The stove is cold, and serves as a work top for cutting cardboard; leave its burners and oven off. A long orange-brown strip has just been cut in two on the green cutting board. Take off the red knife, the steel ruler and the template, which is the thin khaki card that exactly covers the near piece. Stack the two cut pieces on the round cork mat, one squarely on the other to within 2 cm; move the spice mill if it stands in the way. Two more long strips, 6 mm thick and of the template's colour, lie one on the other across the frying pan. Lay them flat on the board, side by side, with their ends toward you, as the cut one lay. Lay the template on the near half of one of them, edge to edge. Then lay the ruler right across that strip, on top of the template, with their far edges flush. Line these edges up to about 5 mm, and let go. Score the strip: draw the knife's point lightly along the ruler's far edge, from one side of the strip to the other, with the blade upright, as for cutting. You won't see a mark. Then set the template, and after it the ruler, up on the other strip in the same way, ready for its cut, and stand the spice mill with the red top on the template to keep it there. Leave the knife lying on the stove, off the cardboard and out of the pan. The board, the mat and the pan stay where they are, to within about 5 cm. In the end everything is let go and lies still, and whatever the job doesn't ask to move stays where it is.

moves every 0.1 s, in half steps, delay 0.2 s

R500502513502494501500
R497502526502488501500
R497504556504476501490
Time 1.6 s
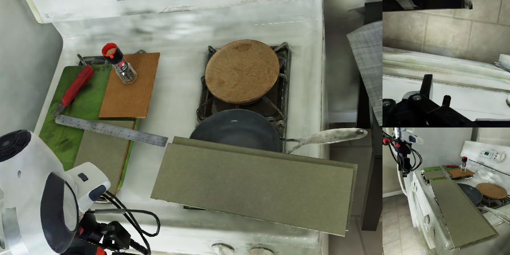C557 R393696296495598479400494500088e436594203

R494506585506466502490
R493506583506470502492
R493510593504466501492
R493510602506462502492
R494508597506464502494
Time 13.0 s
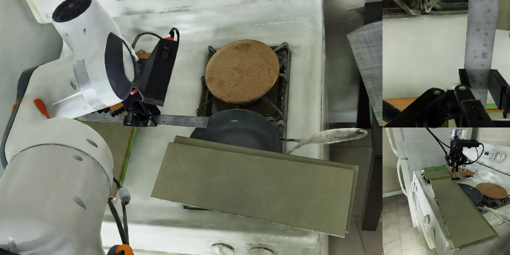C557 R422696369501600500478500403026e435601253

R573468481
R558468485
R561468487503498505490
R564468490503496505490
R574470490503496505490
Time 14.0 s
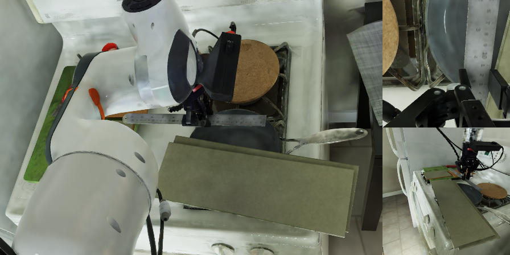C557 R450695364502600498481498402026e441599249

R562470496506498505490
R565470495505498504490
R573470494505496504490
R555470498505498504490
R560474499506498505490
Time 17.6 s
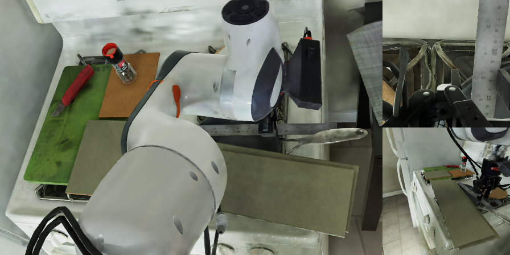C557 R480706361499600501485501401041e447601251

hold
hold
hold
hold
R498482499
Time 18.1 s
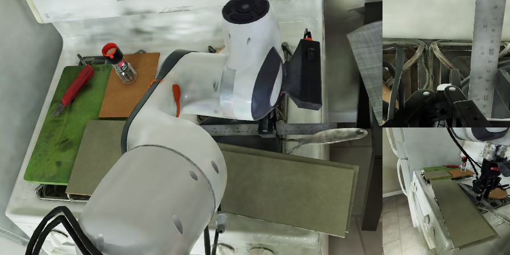C557 R480706360499600500485500401041e447601251

R498466499
R486430502
R473398502
R447388509504508501500
R425392517506516502500
R412424525509528505507
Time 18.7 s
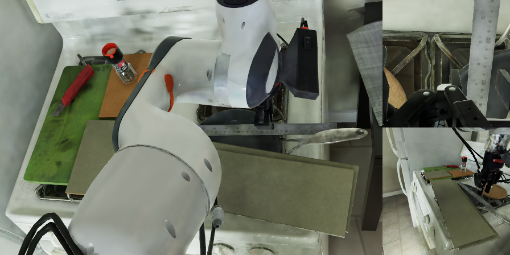C557 R476692362498600501485500401041e446600249

R408454532509536507507
R425478530509534507505
R430490534508538509505
R429490541511542509505
R437492542512538507505
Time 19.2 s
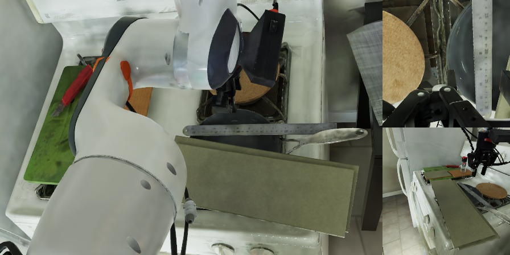C557 R461684367493600505471503404048e443599247

R432492548515540507505
R428492553517544508505
R434494548514540508500
R432496548514540508505
R428498550515544510505
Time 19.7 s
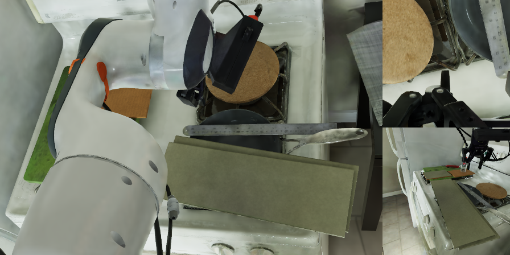C557 R448682374489599513450506414059e441599247

R436498546514540508500
R430498547514542508506
R428496550515544510506
R434496545515540510500
R430496547515540510500
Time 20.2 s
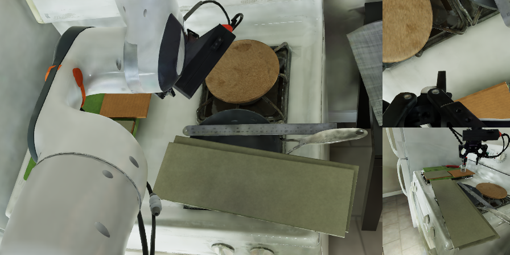C557 R433680383487596523430508429070e438599249

R429496548515542510500
R435496543514538508500
R433496546514540508505
R431494552515542507505
R440492550515538507500
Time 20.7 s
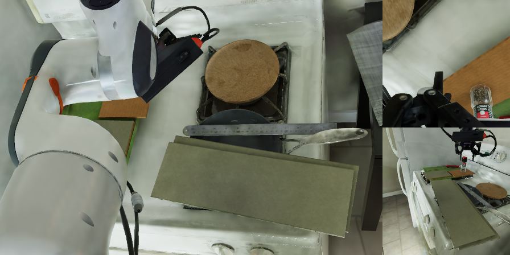C557 R421679389486594531417506445071e436600251

R434492552515540507500
R432492554515540507500
R438492553515538507500
R440492550515534507500
R451492546513530506500
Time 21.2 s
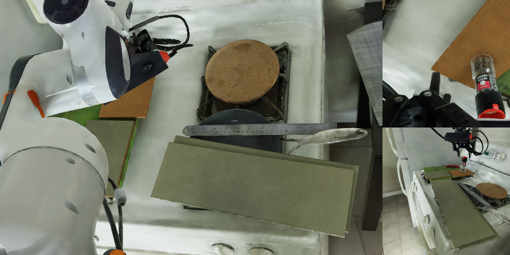C557 R406678397489591540405503468075e433602254

R462492541512526504500
R470492538512524504500
R476492534512520501500
R482494529510516500500
R485494526510514500500
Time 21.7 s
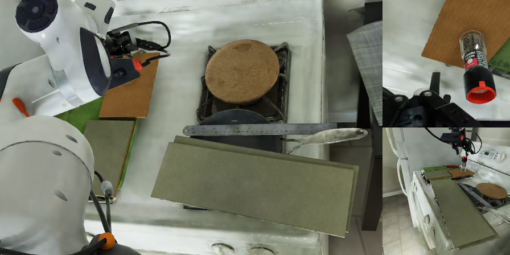C557 R399677402492589545402500481075e430604257

R486494524510514500500
R486494524510514500500
R486494524510512500500
R487494523510510500500
R492496519510508500500
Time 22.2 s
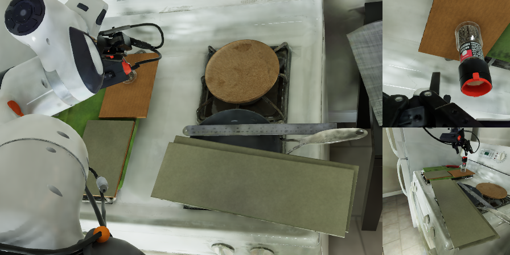C557 R396677403493588546401500486075e429605259

R498496516508506499500
R500496516508506499500
R502496514507504498500
R500496513507504498500
R498498509506504499500
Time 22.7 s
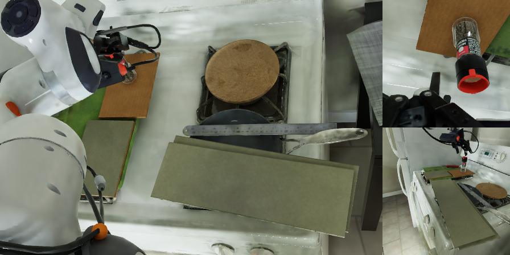C557 R395676405494588548401500488075e428605259

R498498506
hold
hold
hold
hold
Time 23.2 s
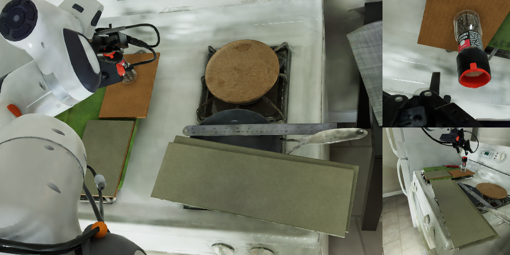C557 R395676406495586550400500490075e428606260

R500508503
R498516509
R495534519
R492546527
R492542527
R492538529
R493530528
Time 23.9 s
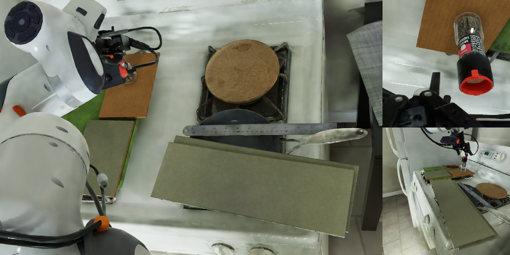C557 R394682408495587550400500490075e427608263

R493524525
R494518521
R495516519
R496514518
R498512516
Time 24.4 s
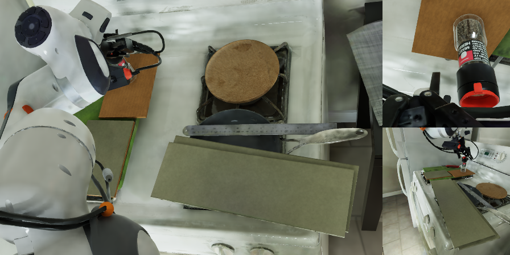C557 R393687412495587550401500490075e427610267

R499510514
R499508514
R499508512
R500506510
R499502507
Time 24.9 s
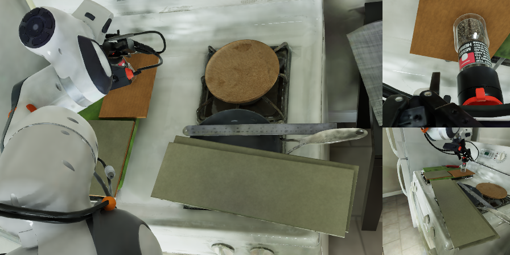C557 R393689413495587550401500490075e426612269

R499500507500500500460
R499498504500500500460
R499498504500500500460
R500500503500500500460
R502502501500500500460
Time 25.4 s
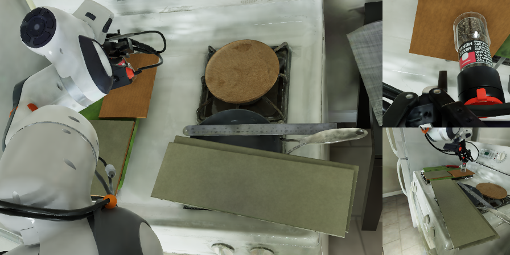C557 R393689414495586550400500490053e426613269

R500502500500500500460
R500502500500500500460
R500502500500500500460
R500502500500500500460
hold
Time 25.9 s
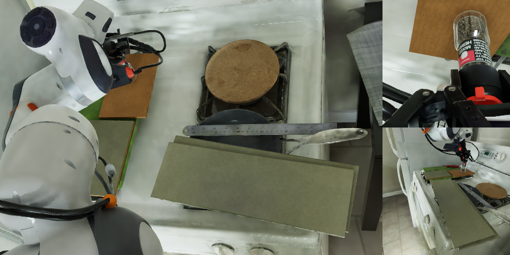C557 R393689414495586550400500490041e426613270

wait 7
R504488501
R508476503
R533466516
R556454526500504500490
R552460521
R563470524
R567480528496500502490
R575486534496502502490
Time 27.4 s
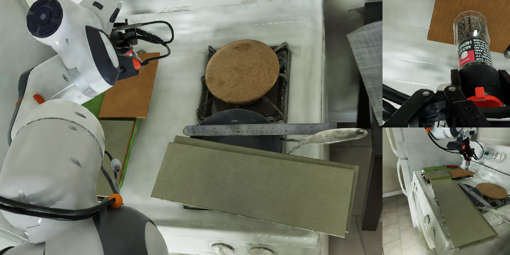C557 R403685419498585552400501494041e428614271

R557488527
R557488527
R559488529495500503490
R568486533
R570496535496500502490
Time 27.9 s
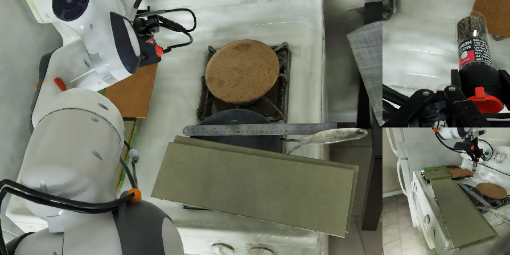C557 R416685425500585552400501498041e431617275

R564508532498500503490
R538526523
R516538512496496505490
R499544507498496503490
R493540505500494503490
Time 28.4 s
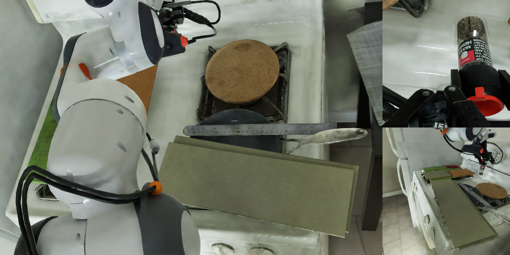C557 R427691429502586550400502501041e434621279

R493522505502494504490
R493518502502494504490
R494514501502496504490
R496510499502496504490
R495508496502496504490
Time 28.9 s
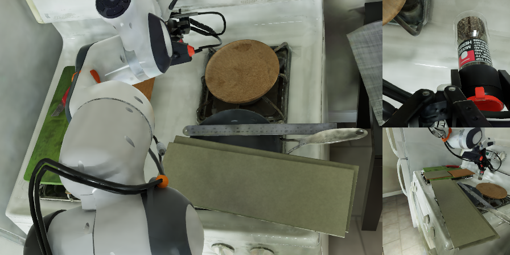C557 R426700430501587550400501500041e434624282

R497506495502496504490
R497502495
R497502495
R497502495
R497498495
